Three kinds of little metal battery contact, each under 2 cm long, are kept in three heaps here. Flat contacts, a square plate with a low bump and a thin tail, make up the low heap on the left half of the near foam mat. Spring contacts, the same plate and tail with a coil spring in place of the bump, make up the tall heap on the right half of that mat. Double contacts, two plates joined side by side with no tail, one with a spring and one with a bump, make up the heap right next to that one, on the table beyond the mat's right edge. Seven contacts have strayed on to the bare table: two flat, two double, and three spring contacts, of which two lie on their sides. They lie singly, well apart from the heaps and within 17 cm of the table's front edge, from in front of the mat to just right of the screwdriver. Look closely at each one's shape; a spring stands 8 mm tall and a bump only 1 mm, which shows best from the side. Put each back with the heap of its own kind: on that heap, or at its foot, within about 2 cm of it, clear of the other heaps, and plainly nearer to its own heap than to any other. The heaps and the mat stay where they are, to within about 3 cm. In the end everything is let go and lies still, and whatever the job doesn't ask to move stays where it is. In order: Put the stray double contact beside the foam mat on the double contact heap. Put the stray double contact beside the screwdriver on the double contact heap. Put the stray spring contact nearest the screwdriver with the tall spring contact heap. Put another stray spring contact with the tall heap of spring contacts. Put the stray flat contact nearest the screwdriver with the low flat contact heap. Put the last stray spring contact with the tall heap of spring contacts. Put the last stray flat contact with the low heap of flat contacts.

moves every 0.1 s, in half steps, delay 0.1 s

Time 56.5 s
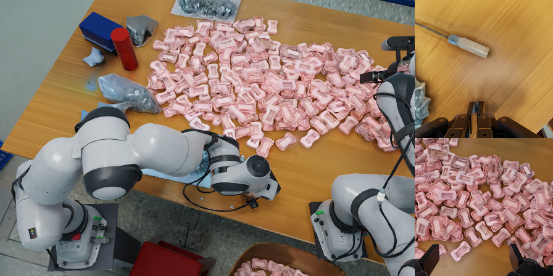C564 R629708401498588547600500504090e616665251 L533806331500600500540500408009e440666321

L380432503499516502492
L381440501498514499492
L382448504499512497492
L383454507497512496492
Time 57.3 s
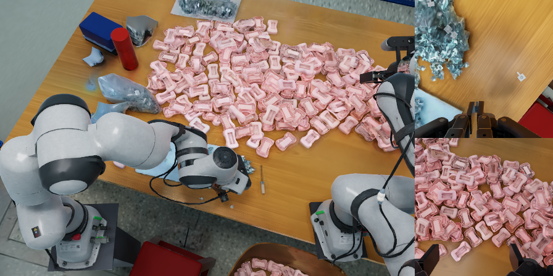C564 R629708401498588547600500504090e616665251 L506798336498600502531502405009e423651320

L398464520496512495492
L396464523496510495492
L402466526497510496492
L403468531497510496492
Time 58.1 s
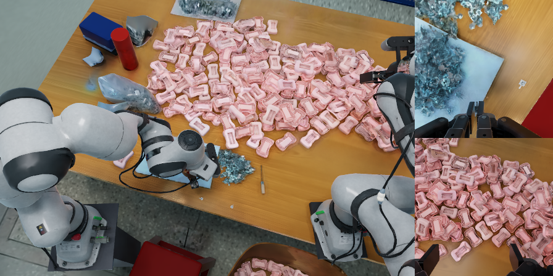C564 R629708401498588547600500504090e616665251 L481795348497600501522501402009e408643319

L415476547498510495492
L418478551498510495492
L418480553498510495492
L424480552498508495492
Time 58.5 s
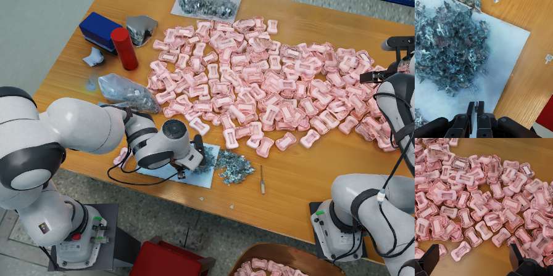C564 R629708401498588547600500504090e616665251 L469795357497600500518501402009e403642319

L424484556498510495492
L425486557500510496492
L439486544500510496492
L442490544500510496492
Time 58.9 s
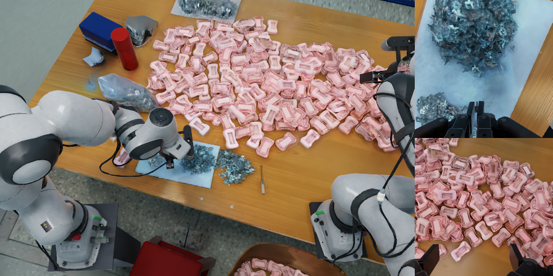C564 R629708401498588547600500504090e616665251 L459795367497600500514500401009e400641321

L448492540500512496492
L458492532500510496492
L463498530500510496492
L469504524500510496492
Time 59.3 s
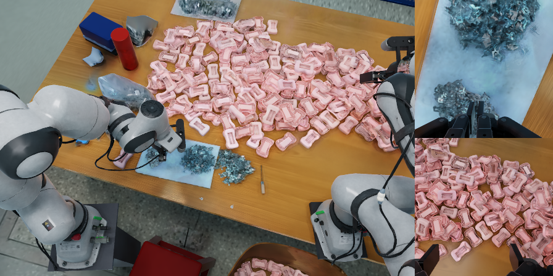C564 R629708401498588547600500504090e616665251 L453796374498600500511500401009e399641323

L472508521500510496492
L479508514500508496492
L484512509499508497492
L486514504497506496492
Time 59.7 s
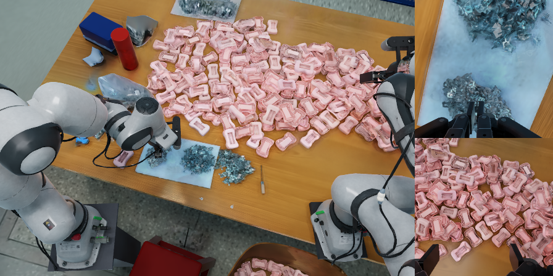C564 R629708401498588547600500504090e616665251 L449797377498600501508501400009e399642324

L488514505497506496492
L490514506499506497492
L493514505
L494516503
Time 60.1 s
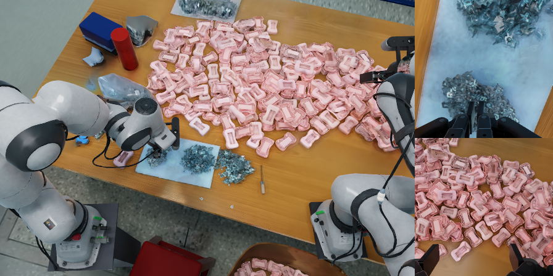C564 R629708401498588547600500504090e616665251 L448800378498600500506501400009e401643326

L496512503
L496506503
L496500503
L498496504
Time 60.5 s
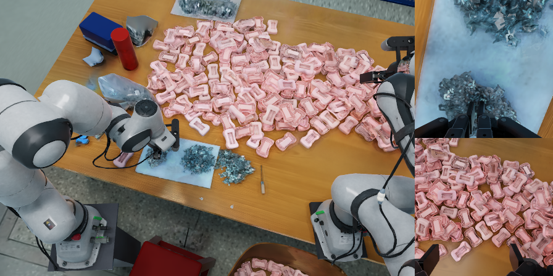C564 R629708401498588547600500504090e616665251 L448802378498600500506500400009e402644328

L498492504
L498494504
L499494502
L500494500
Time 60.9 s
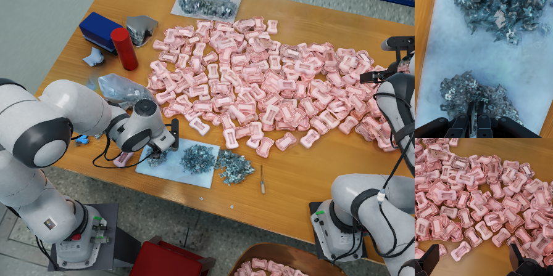C564 R629708401498588547600500504090e616665251 L448802379499600500504500400009e402644328

L502494496
L502494496
L502494496
L502494496
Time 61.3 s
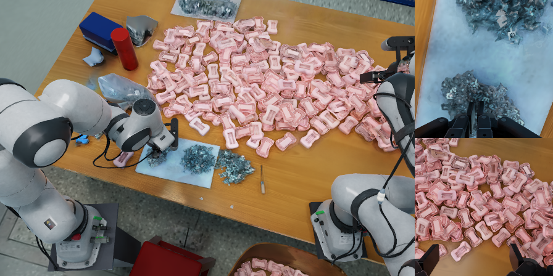C564 R629708401498588547600500504090e616665251 L447802379499600500504500400009e402644328

L502494496
L500496496
L498498495
L497500494
L496500495
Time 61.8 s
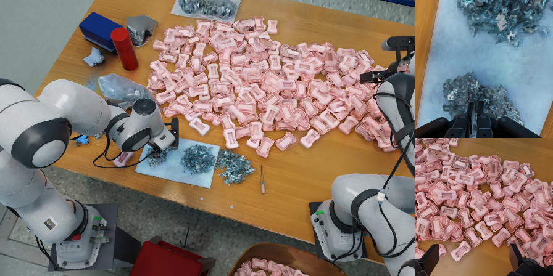C564 R629708401498588547600500504090e616665251 L448802379500600501504501400009e402643328

L496500495498500499514
L496500495498500499511
L496496498500500500511
L498494499
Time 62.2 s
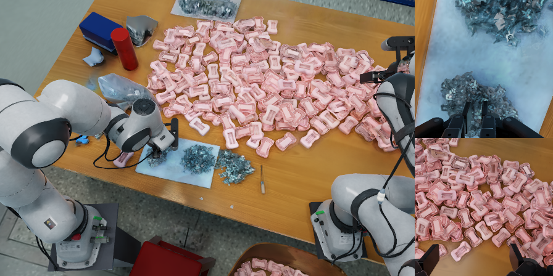C564 R629708401498588547600500504090e616665251 L448802378500600500504500400019e402643328

L500488500
L501482498
L509476487499504502500
L518470476499508502500
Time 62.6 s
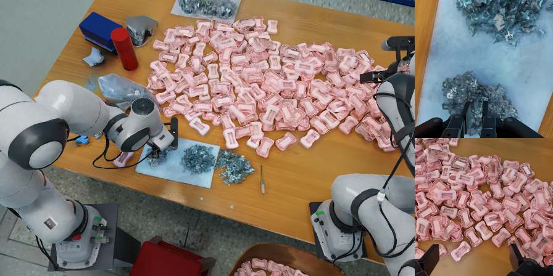C564 R629708401498588547600500504090e616665251 L448800378500600500504500400019e401643327

L536470458499512502509
L549472444499514502509
L560478432499512502508
L566484425501510503500
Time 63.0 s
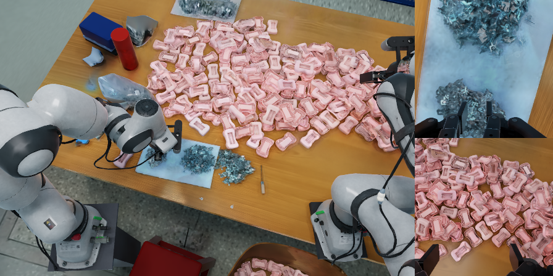C564 R629708401498588547600500504090e616665251 L453796373500600500498500400029e399641323

L561488431502506501500
L561492431502506501500
L560494432501506503500
L554496438
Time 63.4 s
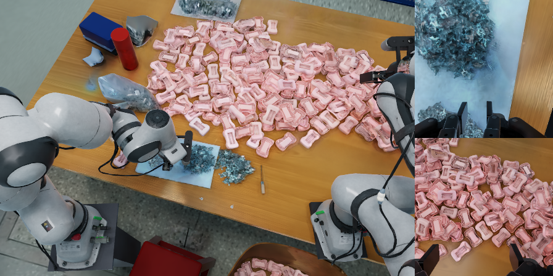C564 R629708401498588547600500504090e616665251 L462794363501600500492500400029e399641319

L560496437501504503500
L567496436501504503500
L566498442501504503500
L571502441501506503500
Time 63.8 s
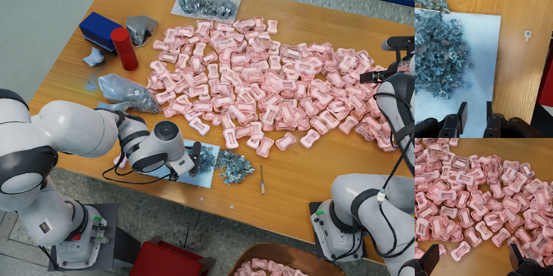C564 R629708401498588547600500504090e616665251 L469794352501600500488500401029e401641317

L574508440501506503500
L569514444501506503500
L573524442500506504500
L576532441500506504500
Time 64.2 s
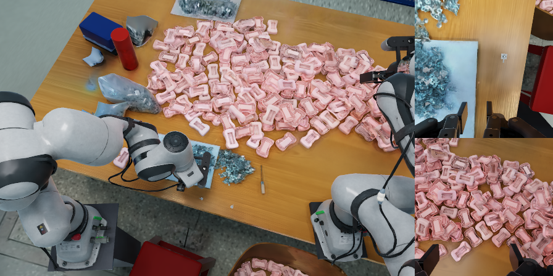C564 R629708401498588547600500504090e616665251 L477792343502600500484500401029e402641315

L562532457502504505500
L561540460502506505500
L556544464502506505500
L548540471502506505500
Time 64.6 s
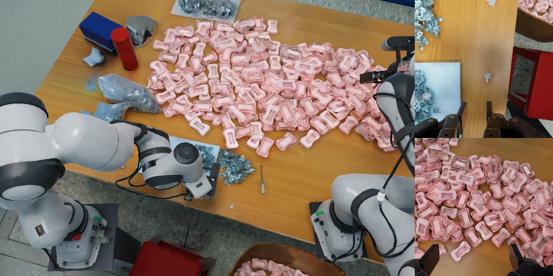C564 R629708401498588547600500504090e616665251 L484794335502600500480500402029e407642315

L545544477500504504500
L539546483501504503500
L534546487
L532546492
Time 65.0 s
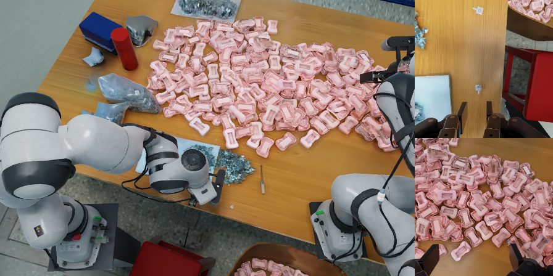C564 R629708401498588547600500504090e616665251 L488797331500600499476499403029e412644316

L531546494
L529544497
L525542500
L524542502
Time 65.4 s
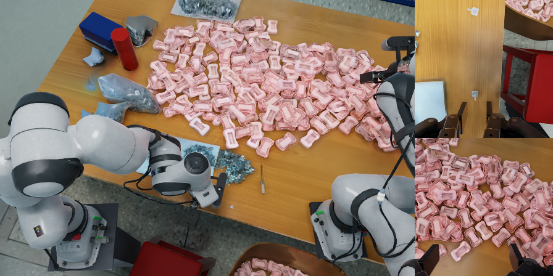C564 R629708401498588547600500504090e616665251 L489801330500600499476499403029e415646318

L523538504
L522536505
L522532505
L522528505
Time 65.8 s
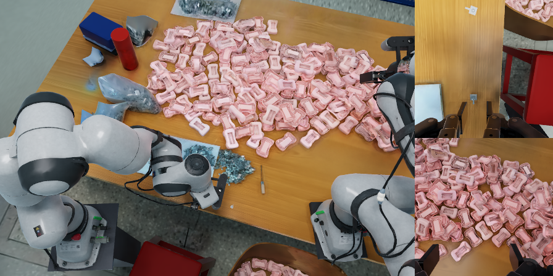C564 R629708401498588547600500504090e616665251 L489803330500600498475498403029e417647319

L520526504
L520524504
L519524506
L519522503
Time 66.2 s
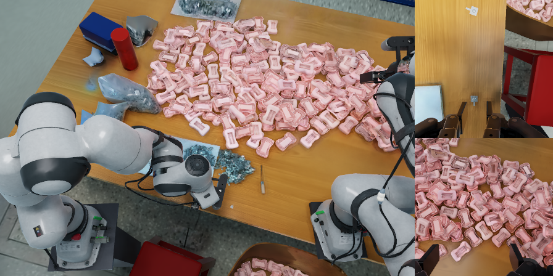C564 R629708401498588547600500504090e616665251 L490804330500600499476499403029e418648319

L512518502
L508512502
L502504501
L499496502
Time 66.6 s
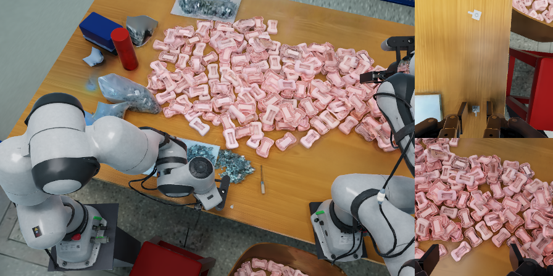C564 R629708401498588547600500504090e616665251 L492807330500600500476500403029e421650320

L496494500
L496494500
L496494500
L496494500
L496494500
L496494500
L496494500
L496494500
L496496500500500500472
L496498500500500500472
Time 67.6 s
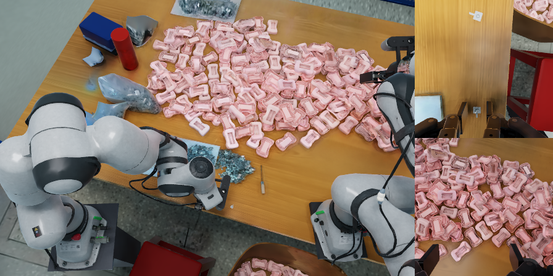C564 R629708401498588547600500504090e616665251 L492807330500600500476500403028e422650320

L494500499500500500474
L494500499500500500489
L496500500500500500492
L496500500500500500492
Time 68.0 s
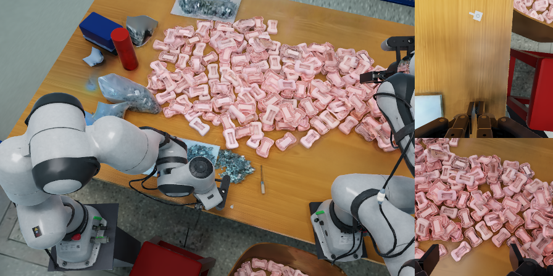C564 R629708401498588547600500504090e616665251 L492807330500600500476500403009e421650320

L496500500500500500492
hold
L497498501500498500492
L500496500500494500492
L502490501500478500492
L502486501500464500492
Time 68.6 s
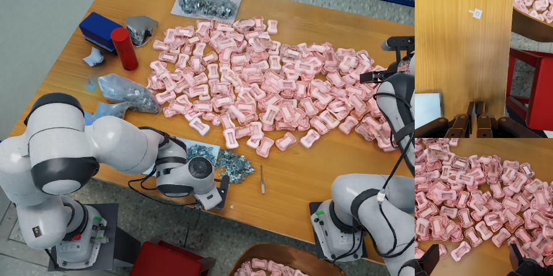C564 R629708401498588547600500504090e616665251 L492806330500600500478500402009e421650320

L500478500500452500492
L498472499499448502492
L497466501499446502492
L495460504498446504492
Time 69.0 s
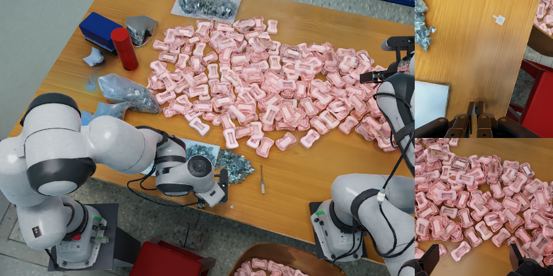C564 R629708401498588547600500504090e616665251 L492804331501600501500501400008e419648319

L494460511496444503492
L493462517496444503492
L493470521496444503492
L493476526496444503492
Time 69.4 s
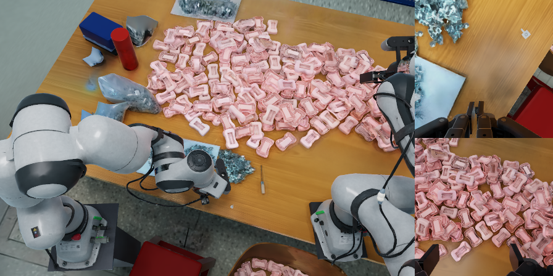C564 R629708401498588547600500504090e616665251 L492799335501600502527501404009e415646317

L495484527496444503492
L495488527494444503492
L496492528494444503492
L498494529494444503492
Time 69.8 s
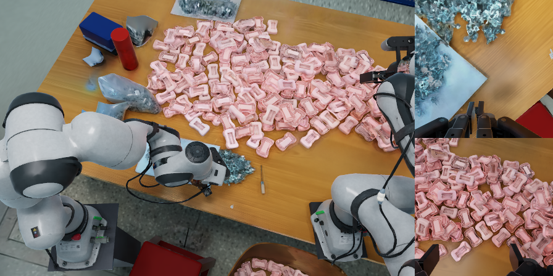C564 R629708401498588547600500504090e616665251 L491796340501600502553501415009e413645317

L503496531496444503492
L506498531496444503492
L508502532495444502492
L509508530494444503492
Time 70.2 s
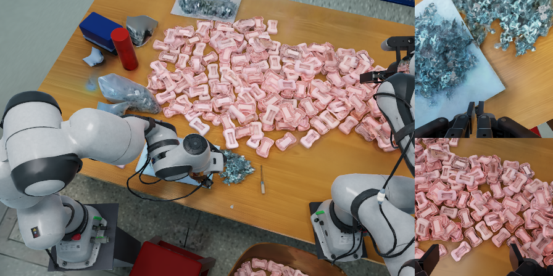C564 R629708401498588547600500504090e616665251 L489796346501600502574501433009e413645318

L510514528494444503492
L512520525494446503492
L515522515494460503492
L518528510494460503492
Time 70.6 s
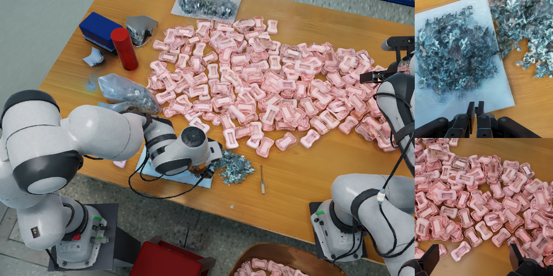C564 R629708401498588547600500504090e616665251 L488795351501600502589500455009e413645319

L519532508494460503492
L520530504496466503492
L520532504496462503492
L521534503496456503492
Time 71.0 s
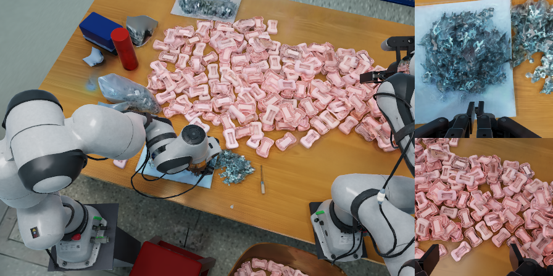C564 R629708401498588547600500504090e616665251 L488797353500600501596500472009e414646319

L522530501496466500492
L522530501496470500492
L523530504497472501492
L521528503497480501492
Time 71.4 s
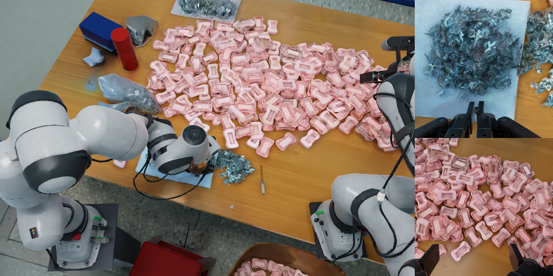C564 R629708401498588547600500504090e616665251 L487799353500600501599500489009e416647319

L523528504498486499492
L524526502498492499492
L522522501
L521520500
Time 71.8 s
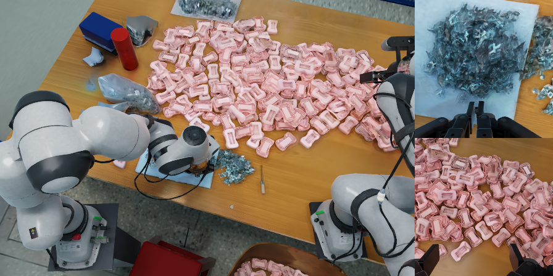C564 R629708401498588547600500504090e616665251 L488800353500600501600500495009e417647320

L521518500
L521518503
L520518502
L514514503
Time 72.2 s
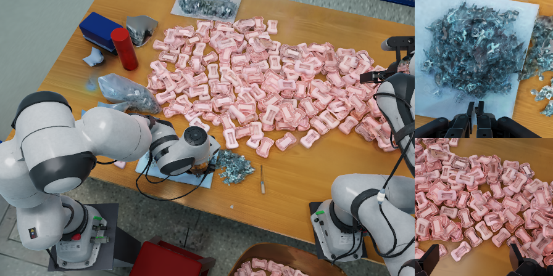C564 R629708401498588547600500504090e616665251 L489801353500600500600500497009e418648320

L508510502
hold
hold
L496494500
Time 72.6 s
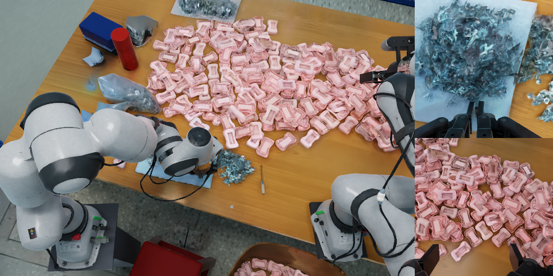C564 R629708401498588547600500504090e616665251 L491803353499600500600501497009e422650320

L496492500
L496492500
L496492498
L496492498
